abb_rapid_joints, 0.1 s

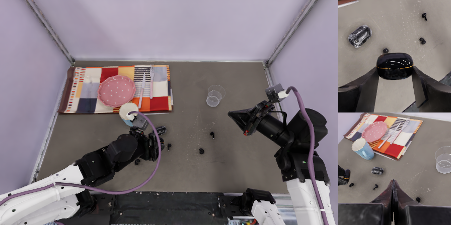R joints -7 46 43 -14 -47 5, 272 -213 281, 74 65 -21, 57 -76 -32, 0. L joints -54 61 33 -4 -11 -33, 206 44 151, 63 -57 -52, -42 -82 39, 54. Camera 12 -10 801, 45 1 -89, 1 -100 0
T_ROB_R: MoveAbsJ [-7.2,45.9,43.2,-14.0,-46.8,5.5], vmax, fine, tool0;
T_ROB_R: g_MoveTo 0.0;
T_ROB_L: MoveAbsJ [-54.4,61.1,33.4,-3.9,-10.5,-33.2], vmax, fine, tool0;
T_ROB_L: g_MoveTo 53.7;

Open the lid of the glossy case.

T_ROB_R: MoveAbsJ [-7.0,51.7,46.8,-13.8,-62.2,-4.8], vmax, fine, tool0;
T_ROB_L: MoveAbsJ [-48.4,60.5,30.7,15.4,4.9,-20.9], vmax, fine, tool0;
T_ROB_L: g_MoveTo 34.7;
